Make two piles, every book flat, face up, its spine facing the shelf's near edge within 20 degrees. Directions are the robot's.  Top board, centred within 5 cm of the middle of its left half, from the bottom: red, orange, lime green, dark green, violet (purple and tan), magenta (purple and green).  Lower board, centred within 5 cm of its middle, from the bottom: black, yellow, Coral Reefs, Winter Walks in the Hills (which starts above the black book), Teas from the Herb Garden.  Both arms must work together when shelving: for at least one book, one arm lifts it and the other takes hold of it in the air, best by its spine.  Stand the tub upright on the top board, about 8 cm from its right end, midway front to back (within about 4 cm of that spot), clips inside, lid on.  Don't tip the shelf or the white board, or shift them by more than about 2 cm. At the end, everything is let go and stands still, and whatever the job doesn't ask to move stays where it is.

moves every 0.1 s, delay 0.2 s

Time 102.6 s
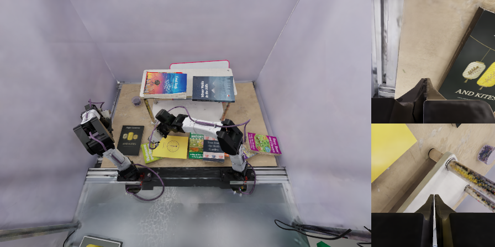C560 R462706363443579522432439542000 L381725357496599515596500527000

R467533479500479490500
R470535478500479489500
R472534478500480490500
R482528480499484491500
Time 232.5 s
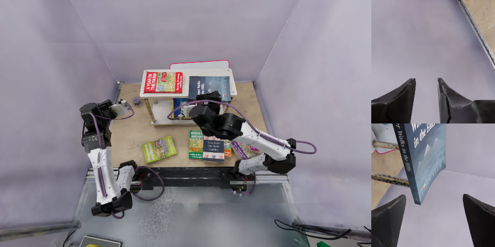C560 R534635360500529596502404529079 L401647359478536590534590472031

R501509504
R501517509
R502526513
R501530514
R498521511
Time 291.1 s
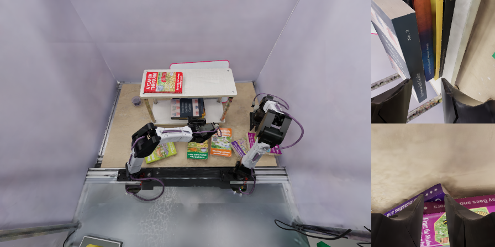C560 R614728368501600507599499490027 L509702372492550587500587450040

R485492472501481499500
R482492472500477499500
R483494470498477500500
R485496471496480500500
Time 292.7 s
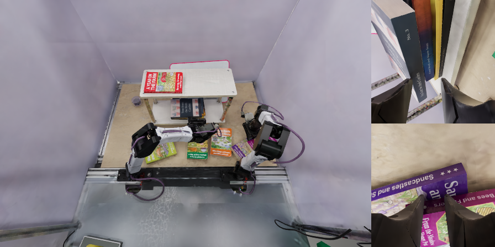C560 R606728352499600508595499530027 L509702372492550586500587450040

R495499488497499500500
R496499489497499500500
R498499492
R499500494
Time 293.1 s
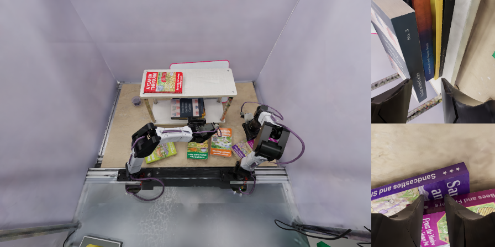C560 R606727351499600508595499531027 L509702372492550586500587450040

R499500495
R500500497
R500500497
hold
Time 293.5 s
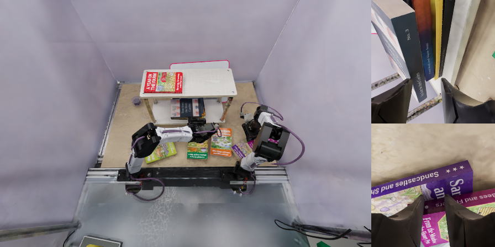C560 R605727350498600507595499532027 L509702372492550586500587450040

hold
hold
hold
hold
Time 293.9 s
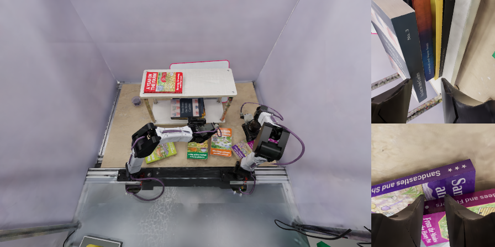C560 R605727350498600506595500532027 L509702372492550586500587450040

R499489506 L499499497503500499490
R497477512 L497498493506500499490
R501467506504505502500 L495497491509499498484
R506460502509511503500 L495496490512499498490
R511466491513517506510 L499495493514499497482
R512470484516521508510 L499494497515499496488
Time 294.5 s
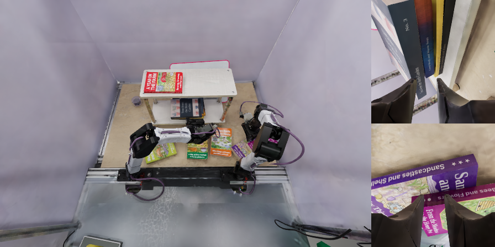C560 R604723349498600503595501533027 L506702371491547588500588453026

R511479483518522510513 L499492502516499496481
R508487481518521512506 L498491505516499496488
R505492480518520513511 L501490504513500496494
R505493482519519512507 L503491503509500497500
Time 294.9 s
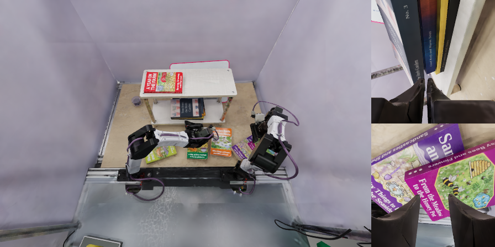C560 R610714341497599515599501511040 L505702370492537593502593463003

R505493484520518511511 L504492502506500498500
R505492486521518509506 L503494501504500499500
R505493487522517508511 L501497508
R504493487522517508507 L500499516
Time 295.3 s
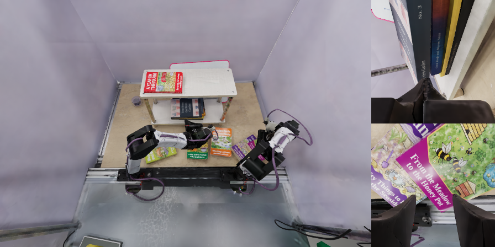C560 R612712330493596529598511486052 L505700371493530595505595470000

R504494488522516507511 L499499522
R505494489522516506506 L498501525
R505496491522516505510 L499504527
R506497492523516505506 L503506526
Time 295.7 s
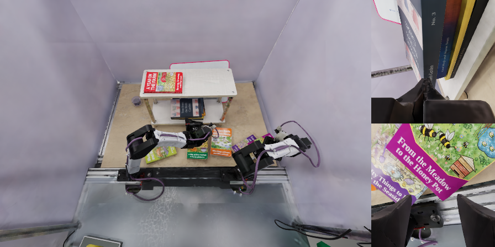C560 R614712320496589545590523463066 L504698375492527596506596474000

R506500494523516504507 L506507526499503500500
R506503496523516504500 L508508526499503500500
R506508499523516505500 L510509521499503500500
R508510501524517504500 L512509514498503500500
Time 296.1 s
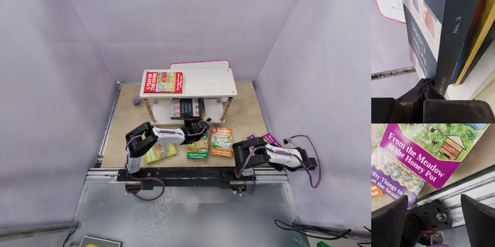C560 R614713313502582558578535448074 L502696382491526596506596474000

R512511502524517504500 L512509509498503500500
R517512502523518503500 L512508507499503500500
R520506504518512499500 L511510498498503500500
R519501505513507495500 L511511491498503501500
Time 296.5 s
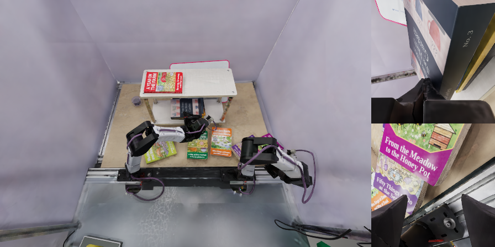C560 R613719311504571570562553442074 L503696384491526596506596474000

R518496506508503492500 L510510486498503500500
R516495506507503492500 L508509488
R514495505506503493500 L506509485
R513495505506503494500 L504509485
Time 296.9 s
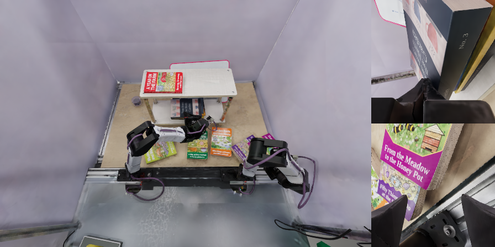C560 R614720311507568573559557442074 L504697383492526596506596474000

R511495504505502495500 L502509485
R508496504504502496500 L501508484
R506497503503501498500 L500508484
R503499501 L499508483
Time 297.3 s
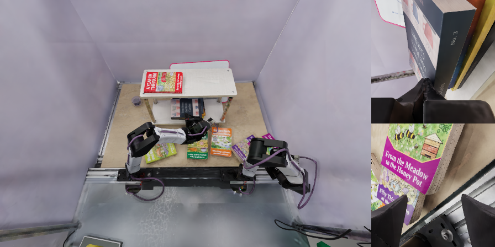C560 R616719312511565575560556443074 L505697381492526596506596474000

L499507485
L498507488
L497507490
L497507492
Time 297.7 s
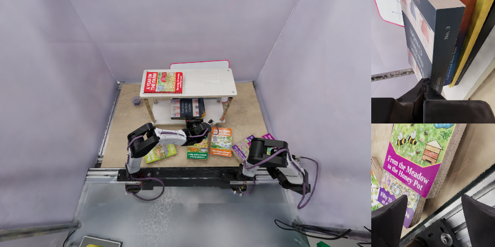C560 R617719312512563577560557444074 L506697378493526596506596474000

L497506492
L497506492
L497506493
L498505496
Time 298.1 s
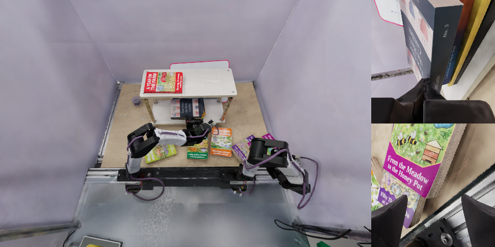C560 R617719312512563577560557444074 L506698377493527596507596474000

L499504499
hold
L501499502
L501499502
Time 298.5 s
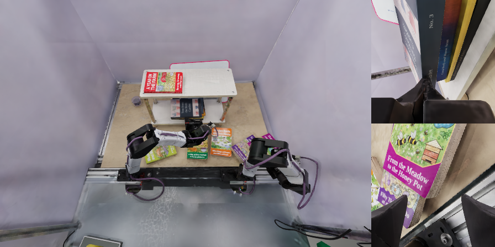C560 R617719312512563577560557444074 L505699375493528596504596472000

L501499502
L501499502
L501499502
L501499501
L501499501
L501499501
L501499501
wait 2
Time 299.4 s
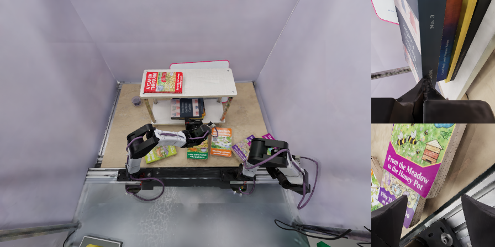C560 R617719312512563577560557444074 L505699375493528596505596473000

L500502500505500501500
L500504499510501501500
L499506497513501501500
L499504500511500501500
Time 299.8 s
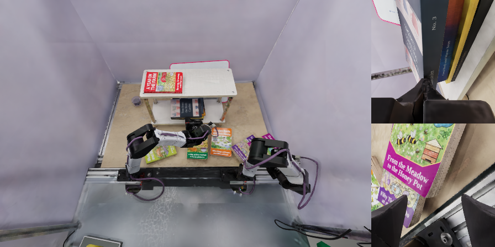C560 R617719312512563577560557444074 L505699376494525597505597475000

L502500504508499500500
L503496505505499499500
L502497507503499499500
L500501508
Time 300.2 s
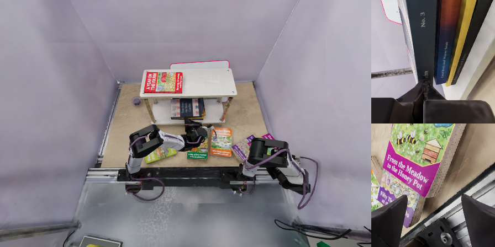C560 R617719312512563577560557444074 L505700376495518598503598482000

L500503508
L500504511
L499504513
L500503514
